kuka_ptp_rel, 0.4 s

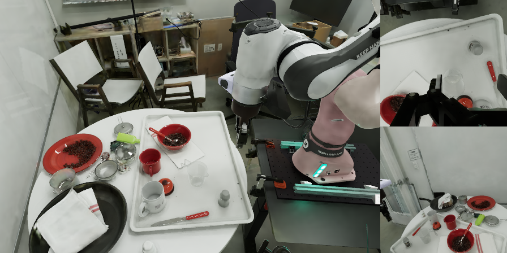R joints 3 -32 14 -160 7 127 15, 328 84 306, 0 -5 -100, 8 100 -5, 71. Camera 444 570 778, 6 -74 -67, -100 -8 0

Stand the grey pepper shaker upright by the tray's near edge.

PTP_REL {A1 1.57, A2 7.68, A3 1.52, A4 -0.79, A5 2.45, A6 9.05, A7 0.58}
GRIP(70.4)
